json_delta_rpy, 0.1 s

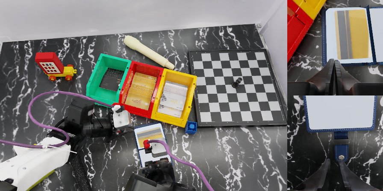R 165 -48 62, 51 6 -86, 13 -99 0, 12. L 324 25 52, 10 -90 -42, -99 -12 2, 0. Camera 133 -8 753, 40 -2 -91, -7 -100 -1

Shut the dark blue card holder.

{}
